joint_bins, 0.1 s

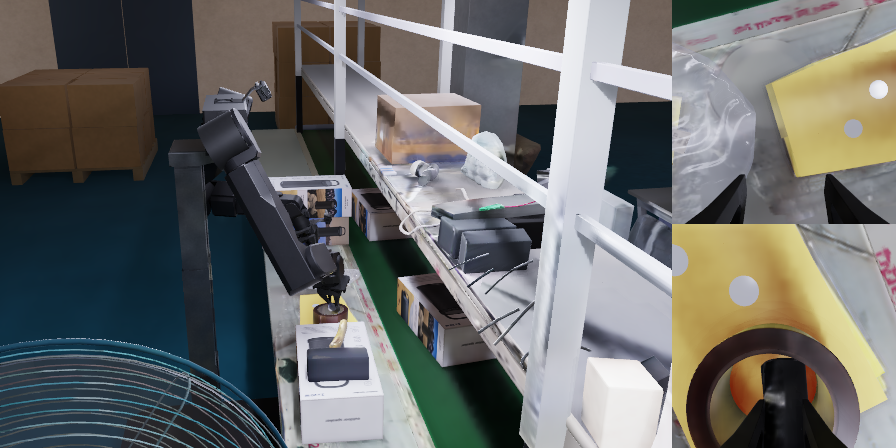R joints -28 19 80 -82 -33 -2 54, 293 9 78, 13 28 -95, 91 -40 0, 20. L joints -20 -22 -9 113 17 1 -65, 257 231 165, 39 -11 -92, -25 -97 1, 44. Camera 50 -1820 1011, 13 93 -34, 99 -14 0

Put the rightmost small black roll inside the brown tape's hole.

128 127 128 132 128 129 125 0 128 128 128 128 128 128 128 114
